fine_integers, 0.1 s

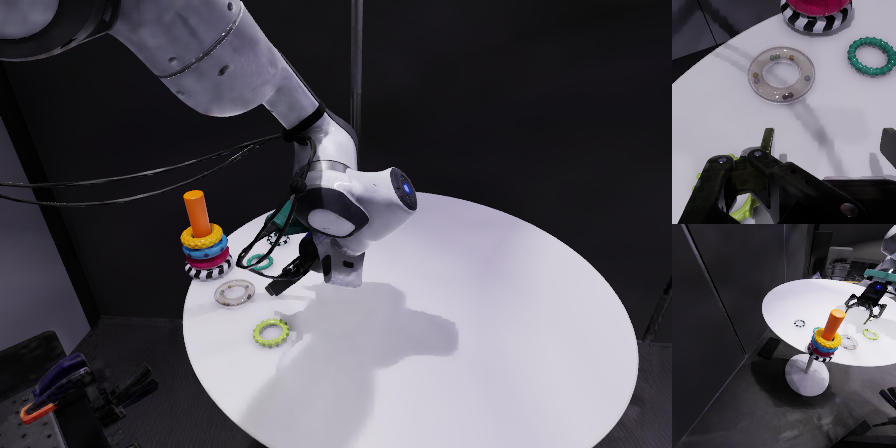R 560 42 57, -22 67 -71, 96 29 -2, 87. Camera 205 -498 539, 59 64 -49, 72 -69 -2
56043,4240,5709,-14619,-19606,-5806,8674

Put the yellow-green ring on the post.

52798,408,6373,-14625,-19619,-5999,8716
